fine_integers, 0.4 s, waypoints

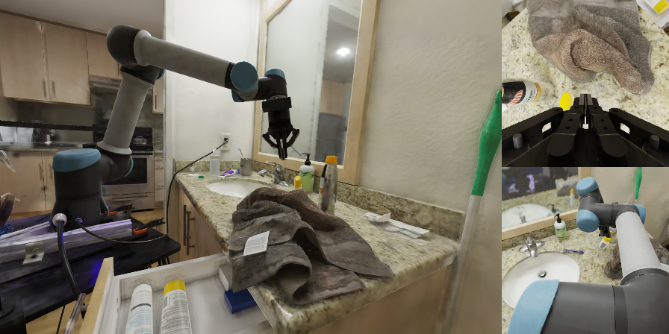R 514 408 192, 30 -22 -93, -88 -43 -19, 1. Camera 831 -197 234, -59 80 -13, 80 60 5
51375,40824,19163,25690,-16719,5964,122

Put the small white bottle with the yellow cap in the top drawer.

52105,42705,17899,24823,-16806,6293,4112
